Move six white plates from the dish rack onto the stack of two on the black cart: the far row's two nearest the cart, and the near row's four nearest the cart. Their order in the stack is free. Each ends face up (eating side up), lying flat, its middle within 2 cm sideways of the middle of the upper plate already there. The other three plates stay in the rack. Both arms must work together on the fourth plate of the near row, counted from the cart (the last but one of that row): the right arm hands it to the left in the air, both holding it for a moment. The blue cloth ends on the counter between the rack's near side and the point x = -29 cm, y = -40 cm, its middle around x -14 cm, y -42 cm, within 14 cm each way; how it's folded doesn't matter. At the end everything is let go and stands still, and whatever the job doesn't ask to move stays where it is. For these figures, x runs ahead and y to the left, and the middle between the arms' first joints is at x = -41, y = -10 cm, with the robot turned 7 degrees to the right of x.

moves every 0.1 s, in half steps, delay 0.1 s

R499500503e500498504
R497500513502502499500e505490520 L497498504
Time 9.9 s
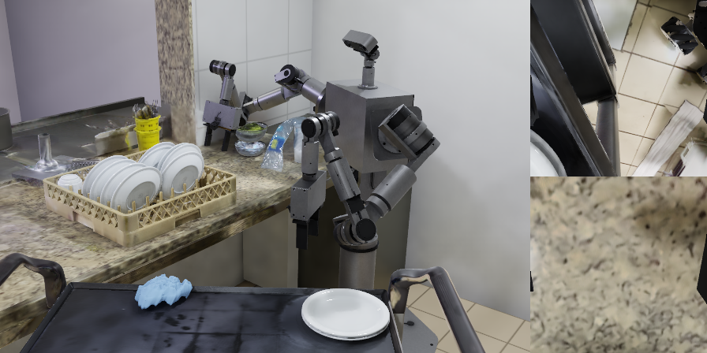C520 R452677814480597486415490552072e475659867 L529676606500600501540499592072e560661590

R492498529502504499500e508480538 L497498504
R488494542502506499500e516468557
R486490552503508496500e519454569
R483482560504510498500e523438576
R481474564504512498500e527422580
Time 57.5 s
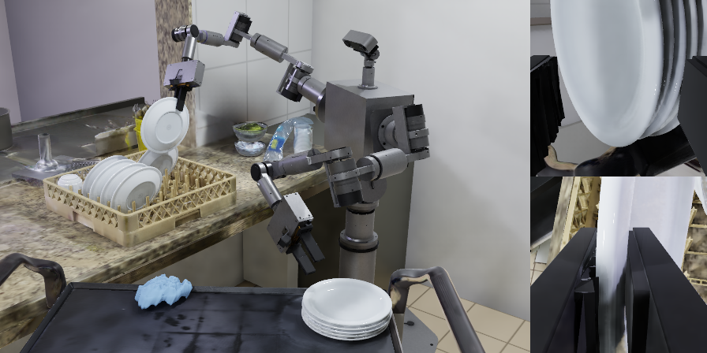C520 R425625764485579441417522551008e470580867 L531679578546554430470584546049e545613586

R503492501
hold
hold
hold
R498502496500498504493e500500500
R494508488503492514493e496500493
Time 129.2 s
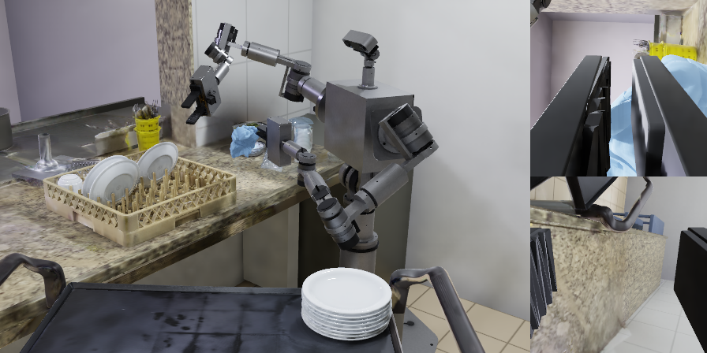C520 R441617708464539415485408464051e458588843 L496641744454498589502600503009e542654608

L491552588486506478492e444466575
L494564599484504477492e442456590
L498574602480502479492e445448600
L501582598472500481493e452438608
L500586588469496484493e460432612
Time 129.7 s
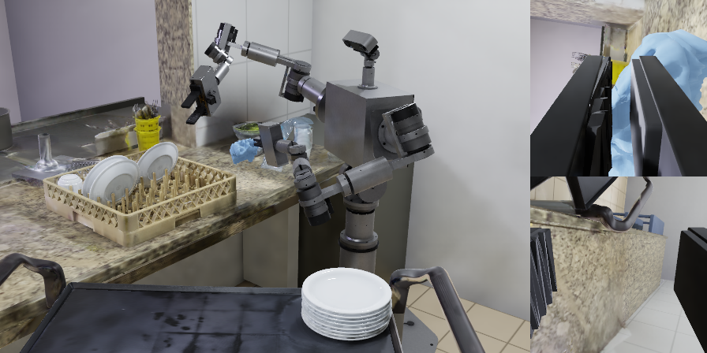C520 R441617708464539415485408464051e458588843 L493659768457522588524596487008e528644630

L497584573468494489493e474430612
L492578556468492494493e485430608
L489566539470490498494e496434598
L483552524472488503494e506444587
L483538515478490505494e509456571
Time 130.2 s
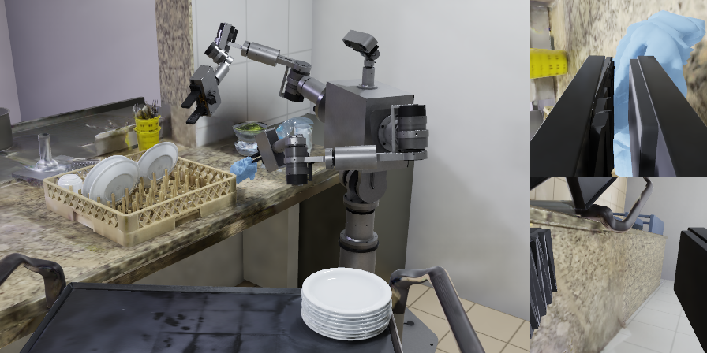C520 R441617708464539415485408464051e458588843 L490680783453550573535586463004e523627657

L487526509484492504500e511468553
L491512505490494503500e506480530
L497502504e504492512
L500500500
hold
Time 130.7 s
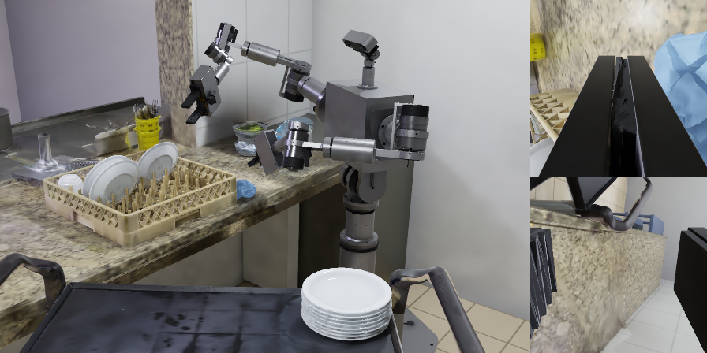C520 R441617708464539415485408464051e458588843 L488685785448556564535583456000e524620668

hold
hold
L504490495500500500540
L512484487500500500540
L512480485500500500527
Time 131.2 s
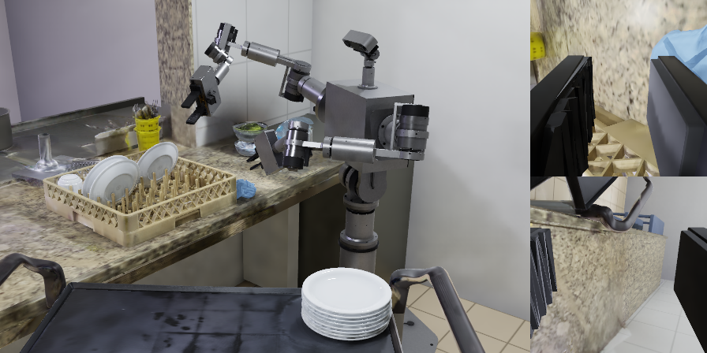C520 R441617708464539415485408464051e458588843 L489684783448556564535583456031e524619667

L512480485500502500510
L511480486
L510480484
L511484486
L511484486
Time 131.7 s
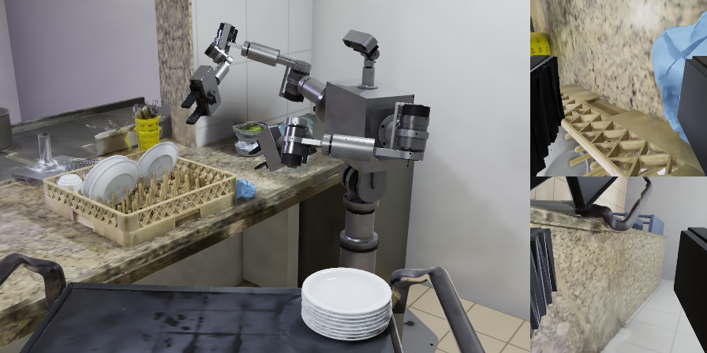C520 R441617708464539415485408464051e458588843 L492679779448556564534583455049e523615663

L511480486
L511480486
L512480485
L512480485
L511480486
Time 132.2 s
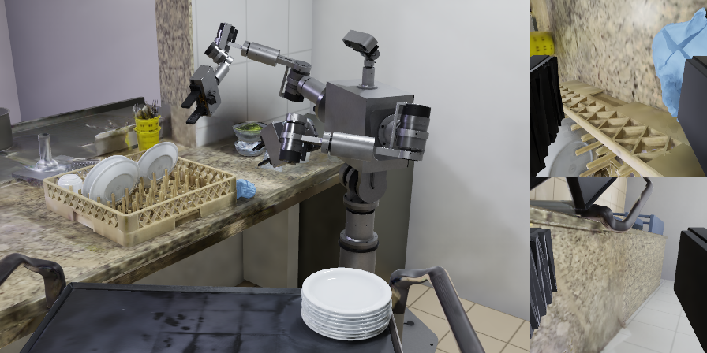C520 R441617708464539415485408464051e458588843 L495674775448556564534583455049e522612659

L510484488
L511484486
L512482485
L512480485
L512480485
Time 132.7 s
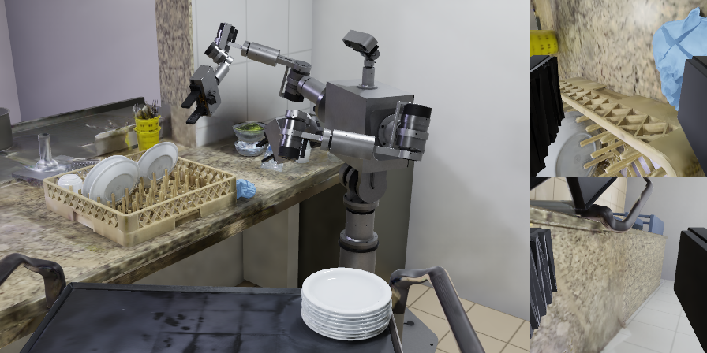C520 R441617708464539415485408464051e458588843 L498669771448556564534583455049e522608656

L511480486
L512480485
L511482486
L504490494
hold
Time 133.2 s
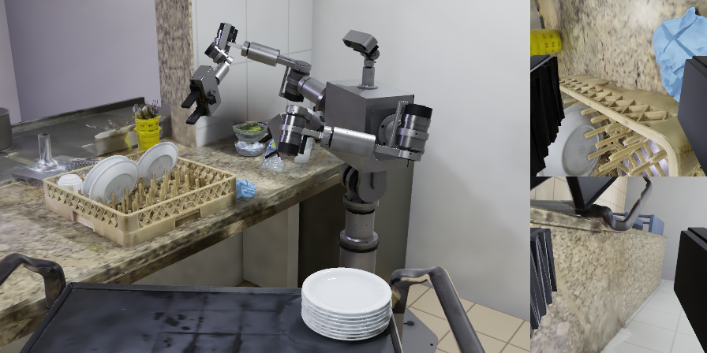C520 R441617708464539415485408464051e458588843 L501665768448556564534583455049e522604652

hold
hold
R496506506502502499500e501500502
R489526523507504496500e502500513
R482552545513506491500e504502525
R474576567519508484500e506504538
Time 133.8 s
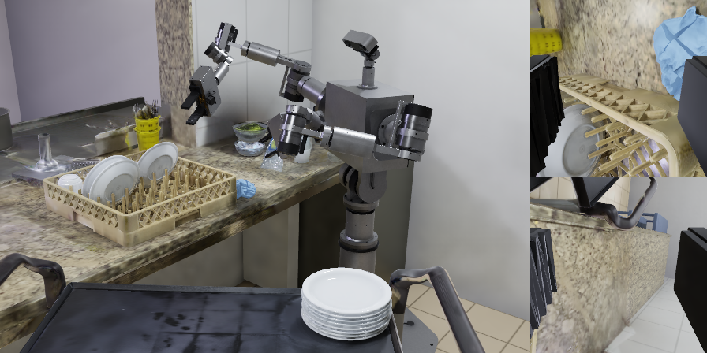C520 R440620711463542417482409462051e458588845 L501664768448556564535583455049e522604652

R473594588523510479500e509506549
R478606607527512473500e513506556
R488612623528514468500e518504562
R502612636528514463500e524504569
R519608643525514460500e530502572
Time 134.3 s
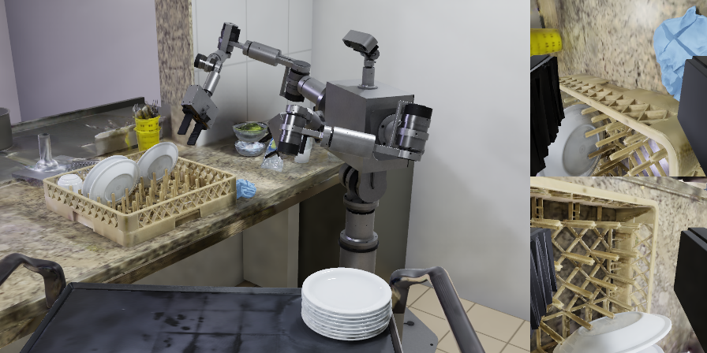C520 R435648739470569434457429445052e462589859 L501664768448556564535583455049e522604652

R535598644523514457500e536500571
R550582638519512454500e540500570
R561566628513514455500e546498569
R569550618510516453500e549496565
R572532602503514453500e552494559
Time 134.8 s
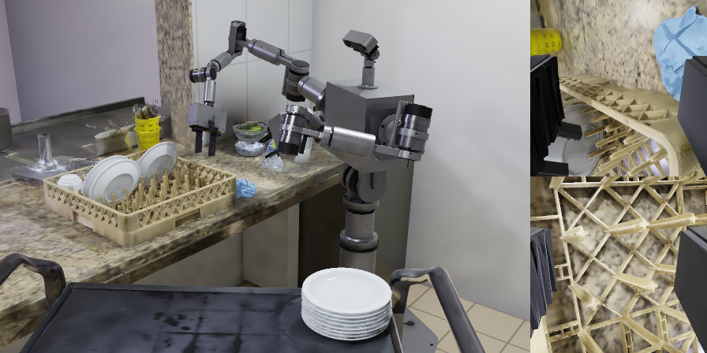C520 R448671776497587450427464441052e472589878 L501664768448556564535583455049e522604652

R570516585499514458500e554492553
R565504570496516462500e550490546
R554496553493516468500e549490538
R543490541491514473500e542490530
R532488531492512479500e534492523
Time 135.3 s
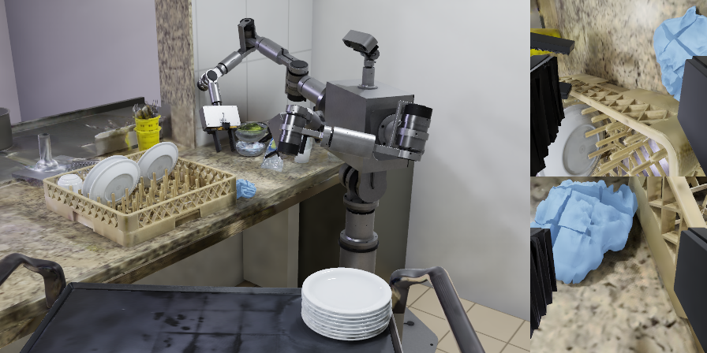C520 R465674795522581446412492452052e485587891 L501664768448556564535583455049e522604652

R522490520495508485500e524496517
R512494510496504493500e513498509
R502496504e506498504
hold
hold
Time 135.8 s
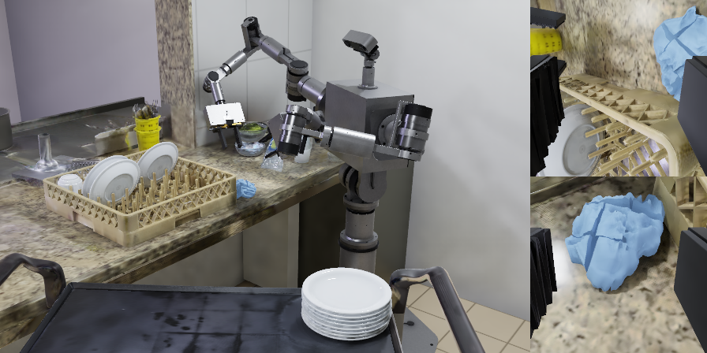C520 R470672800527577442410499457052e490586894 L501664768448556564535583455049e522604652

hold
hold
R502512495500500500520
R504524491500500500520
R505526493
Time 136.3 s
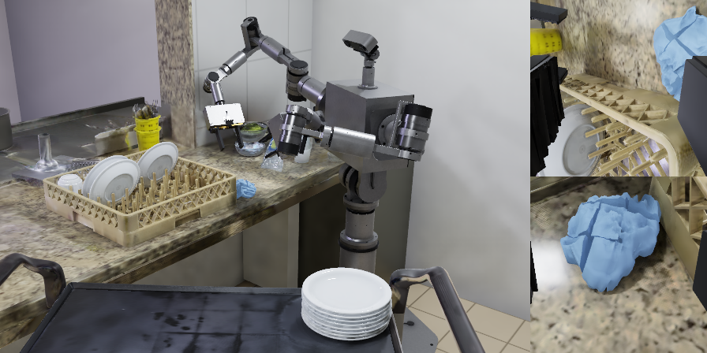C520 R469674799526577441410498457070e490586894 L501664768448556564535583455049e522604652

R505526493
R507526492
R508526494
R504518495
R504518495
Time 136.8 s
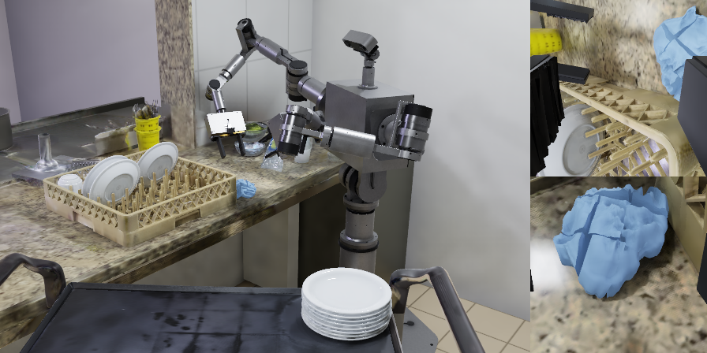C520 R471680797526577442410498457072e486587891 L501664768448556564535583455049e522604652

R505524493
R505526493
R505526493501498497500
R507526492
R505526493
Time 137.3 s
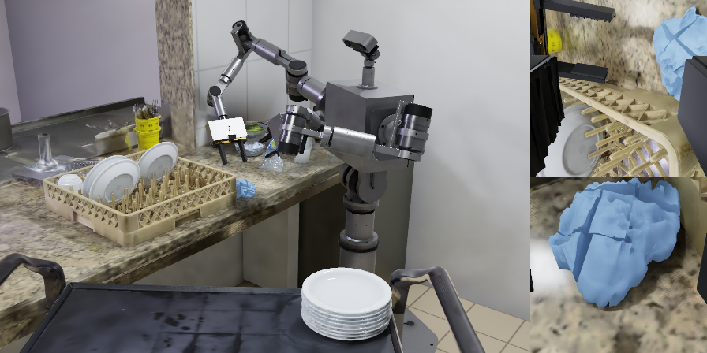C520 R472687794528577442410499456072e482588888 L501664768448556564535583455049e522604652

R504518495
R504518495
R505524493
R505526493
R505526493
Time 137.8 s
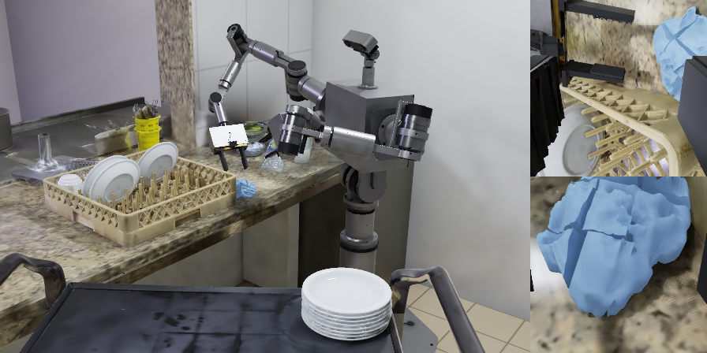C520 R473693792528576442410499456072e478590885 L501664768448556564535583455049e522604652

R507526492
R507526492
R504518495
R505516493
R507520487
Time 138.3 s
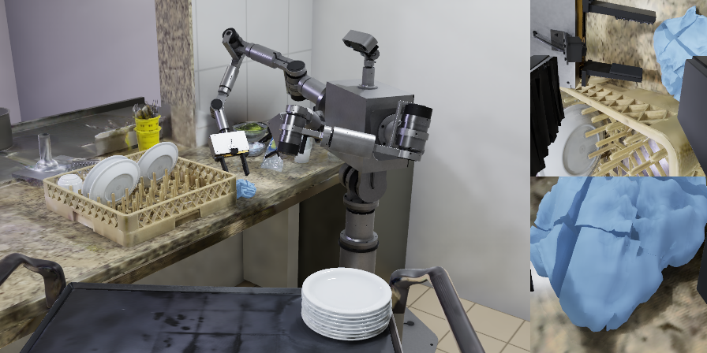C520 R474699790528576442410499456072e474592882 L501664768448556564535583455049e522604652

R510522484
R511522486
R511520486
R510520484
R510522484e488528495
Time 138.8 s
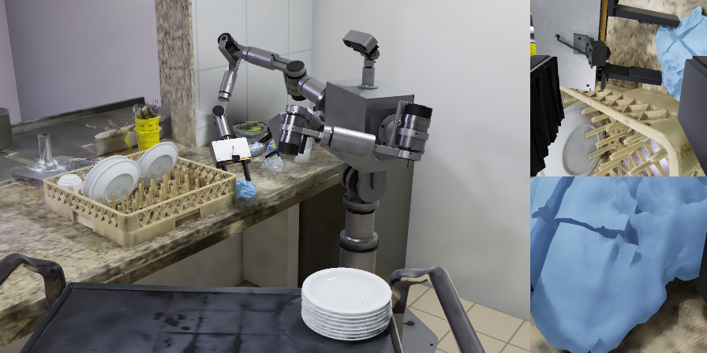C520 R476704786528577442410499456072e470596878 L501664768448556564535583455049e522604652

R511522486e491530496
R510522488
R506514490
R503504496500498500460
R500502500500500500460
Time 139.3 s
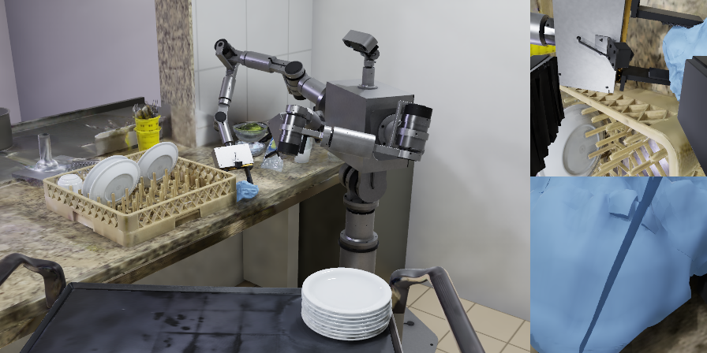C520 R478709783528576442410500456060e467601876 L501664768448556564535583455049e522604652

R500500500500500500460
R501500502500500500465
R500500500500500500476
R500500500500500500476
R498500501500500500476
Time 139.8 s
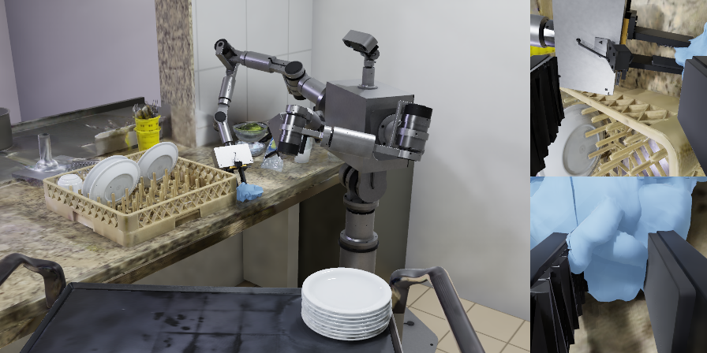C520 R478709782528576442410499456025e467601876 L501664768448556564535583455049e522604652

R504490503
R505478504
R503474505
R502472504
R502480504
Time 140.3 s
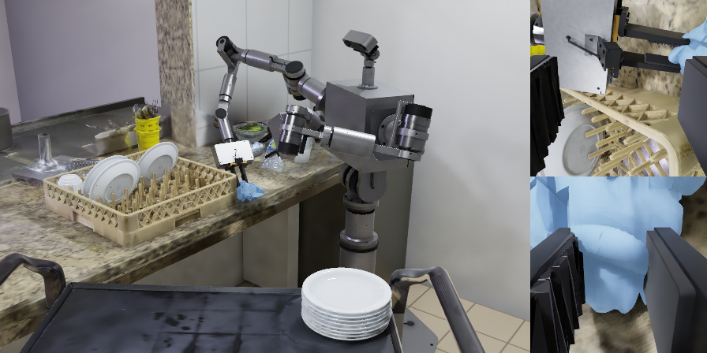C520 R479705783528577442410500456025e469598878 L501664768448556564535583455049e522604652

R502480504
R505476504
R503474505
R503472505
R502480504
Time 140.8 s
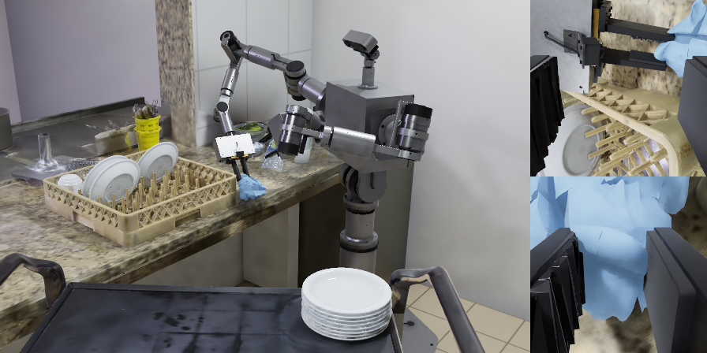C520 R480699785528577442410500456025e472595880 L501664768448556564535583455049e522604652

R500492500
hold
hold
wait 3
R493504508
R487506518
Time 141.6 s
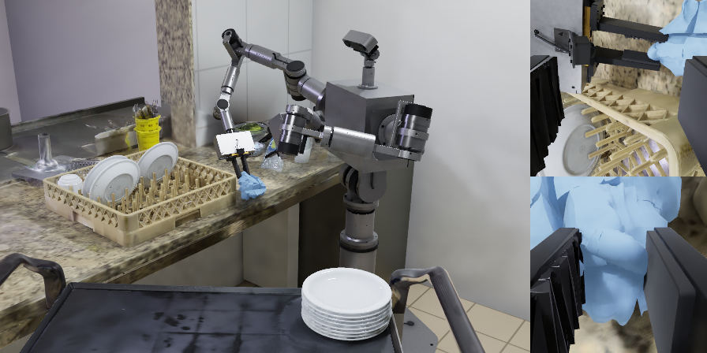C520 R480697785528576442410499455025e473593882 L501664768448556564535583455049e522604652

R484508522
R482508522
R484510522
R489506514
R495514507
